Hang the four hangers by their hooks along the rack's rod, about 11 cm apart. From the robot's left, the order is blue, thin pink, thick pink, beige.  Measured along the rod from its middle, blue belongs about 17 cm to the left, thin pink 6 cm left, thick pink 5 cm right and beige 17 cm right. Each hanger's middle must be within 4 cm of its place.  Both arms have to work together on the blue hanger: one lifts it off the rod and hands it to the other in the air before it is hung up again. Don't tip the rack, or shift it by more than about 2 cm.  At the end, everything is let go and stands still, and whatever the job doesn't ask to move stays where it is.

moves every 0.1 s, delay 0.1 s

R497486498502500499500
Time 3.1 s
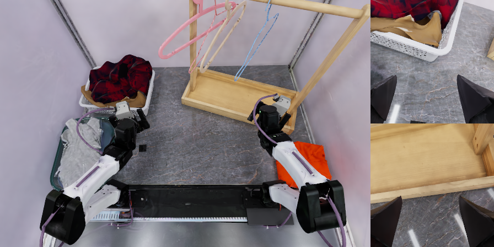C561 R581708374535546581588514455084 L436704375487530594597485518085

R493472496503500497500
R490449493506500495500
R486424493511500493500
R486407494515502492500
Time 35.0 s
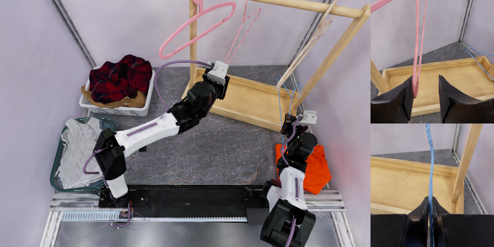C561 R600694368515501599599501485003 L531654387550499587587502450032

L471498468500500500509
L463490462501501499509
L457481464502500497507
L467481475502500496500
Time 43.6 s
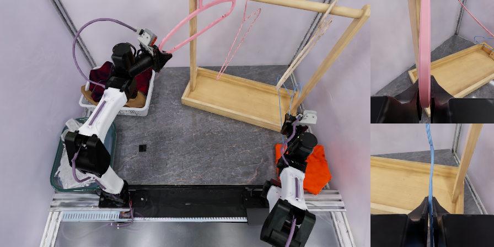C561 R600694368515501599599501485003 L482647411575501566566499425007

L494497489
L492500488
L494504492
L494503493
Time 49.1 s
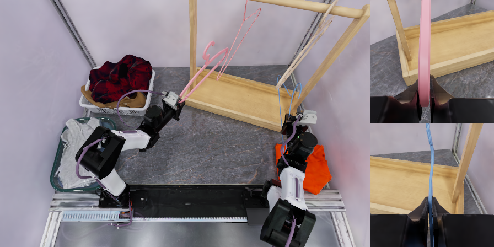C561 R600694368515501599599501485003 L492703393560506580579506439007

L513524510510492501494
L510519507507494501494
L506509509511494505494
L505494512517494508494
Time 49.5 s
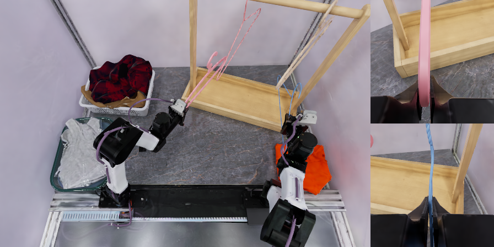C561 R600694368515501599599501485003 L496717394557508582581511442007

L507489515521495512494
L508496513520496516494
L506499510519497518494
L505497509519496518494
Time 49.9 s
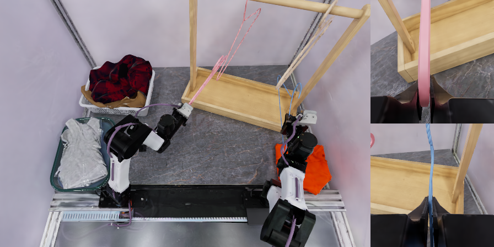C561 R600694368515501599599501485003 L498720397554505584579530447007

L511496505518497517494
L516497501517497516494
L525493489513498510494
L529489480509498504494
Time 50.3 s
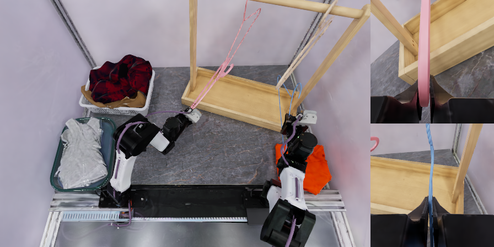C561 R600694368515501599599501485003 L503724397553504584570553453007

L527485476506497500494
L528480475505497496494
L526478476503496495494
L527475476502495494494
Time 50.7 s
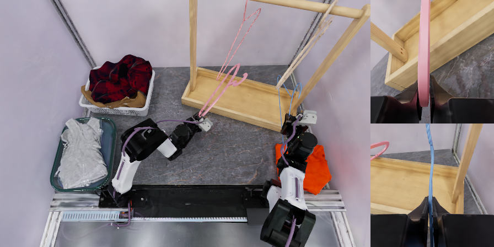C561 R600694368515501599599501485003 L512723388555504583568557453007

L518478484502495494494
L519473485500495492494
L519469485498495489494
L525464482496496487494
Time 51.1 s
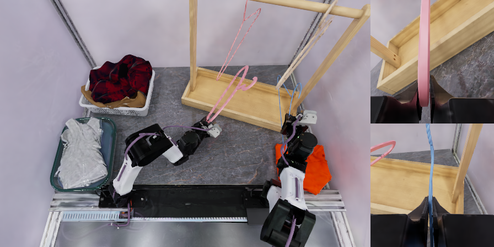C561 R600694368515501599599501485003 L520721381554503584569556454007

L522464484496497487494
L528454480494498482494
L532448478490497478494
L535438473487497475494
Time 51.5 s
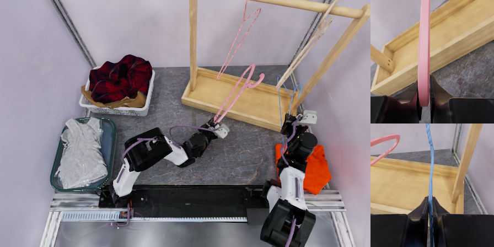C561 R600694368515501599599501485003 L528715376554501584573548452007

L536429468486498473494
L527425467485498473494
L517426469484497473494
L508427473485496477494
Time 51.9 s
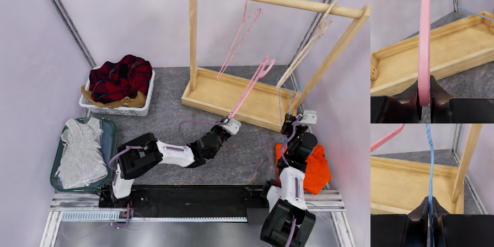C561 R600694368515501599599501485003 L542692365554497584582521447007

L504427475486496481494
L500426481490497488494
L496426485493498493494
L493430492495498497494
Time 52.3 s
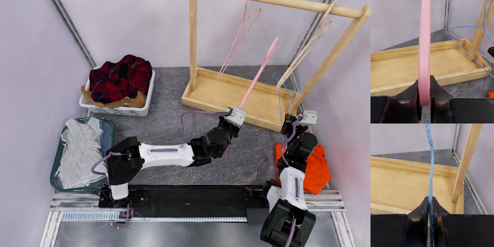C561 R600694368515501599599501485003 L545673360553497585585504447007

L491435496496498499494
L496444506497498501494
L501452515497499502494
L503468517497499502494
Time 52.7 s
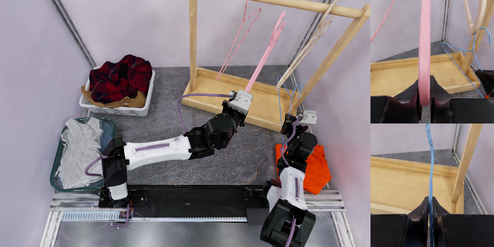C561 R600694368515501599599501485003 L546651359552495585586500448007

L505490517497500503494
L506512514496500506494
L508519510496502507494
L509510508497502504494
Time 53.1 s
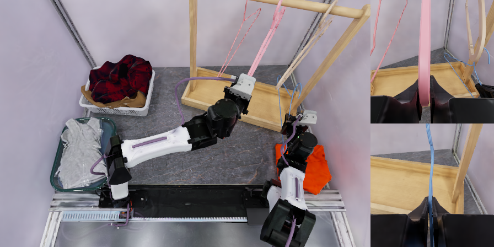C561 R600694368515501599599501485003 L546643364550496587587500450008

L506499507
L504493508
L502493506
L501497504
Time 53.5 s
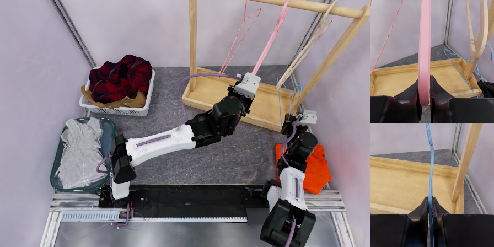C561 R600694368515501599599501485003 L548644366551498586586502450008

L501501503
L501502502
L501501502
L501501502
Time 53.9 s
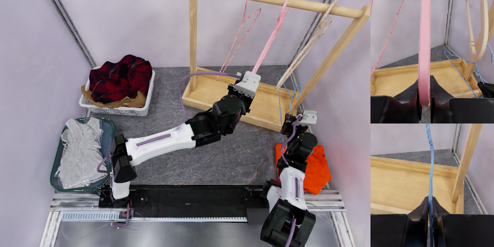C561 R600694368515501599599501485003 L549644366551498586586502449008

L501501502
hold
hold
hold
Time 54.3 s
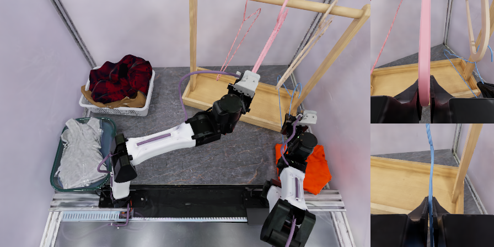C561 R600694368515501599599501485003 L549645367551499586586501449008

L500498500
hold
hold
hold
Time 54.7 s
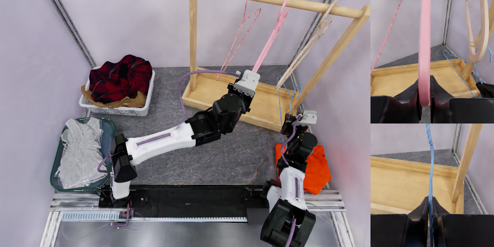C561 R600694368515501599599501485003 L549644367551499586586500449008

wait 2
L505502510
L511503519500500499494
L515506526
L515512526
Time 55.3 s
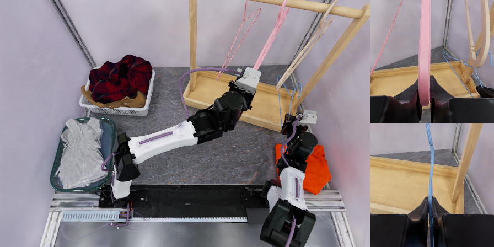C561 R600694368515501599599501485003 L551644371550498586586499450008

L511511516
L509509510
L508505506
L507502506
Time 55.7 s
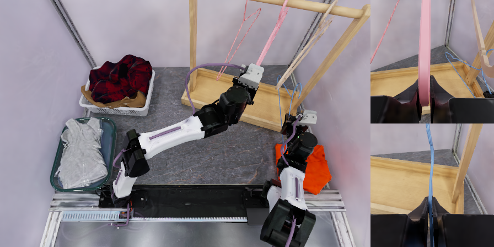C561 R600694368515501599599501485003 L555649377551500586586501449008

L505501506
L503503505
L503503504
L503502503
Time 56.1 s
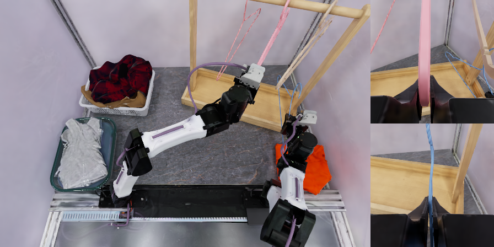C561 R600694368515501599599501485003 L556651378551500586586501449008

L503504504
L503506504
L503505503
L502505502
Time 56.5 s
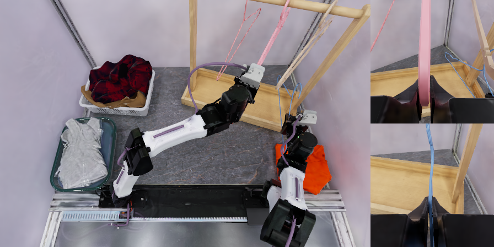C561 R600694368515501599599501485003 L556651379551499586586500449008

L502505501
L502505500
L501506500
L501506500
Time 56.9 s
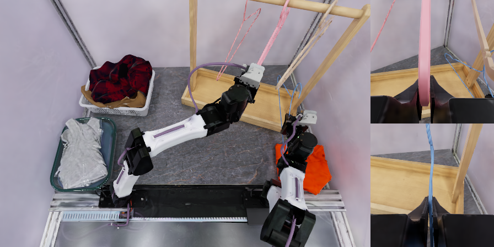C561 R600694368515501599599501485003 L556651379551499586586500449008

L501506500
L501505500
hold
hold
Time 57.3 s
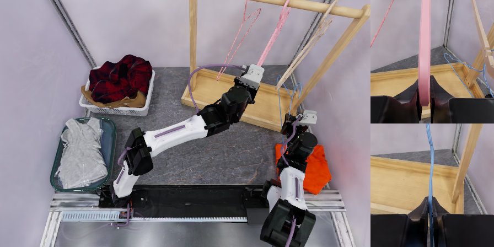C561 R600694368515501599599501485003 L557652379551498586586499449008

hold
hold
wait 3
R485501498500494500497 L500500500500500501526
R471502497500487500497 L500500500500500501526
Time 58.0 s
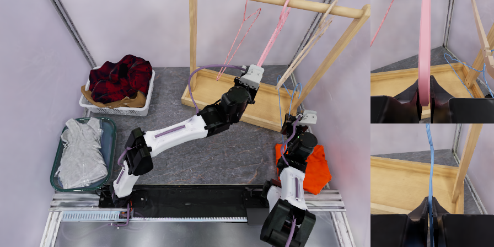C561 R600694368515500599599501485003 L557652379551498586586499449008

R458503495499481500497 L494500490500500501525
R447509495498476500497 L488500479500500501505
R455516496495479501497 L487500478
R459520496494481501497 L479487469501499499506
